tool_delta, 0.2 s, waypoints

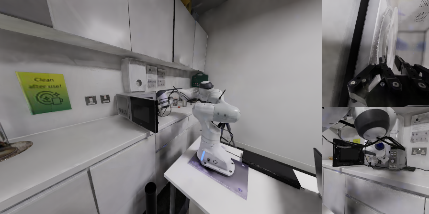R -183 270 1022, -91 35 22, -33 -94 10, 30. Camera 353, 0 24 97, 100 0 0

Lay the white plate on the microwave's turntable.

R500494433502499498501
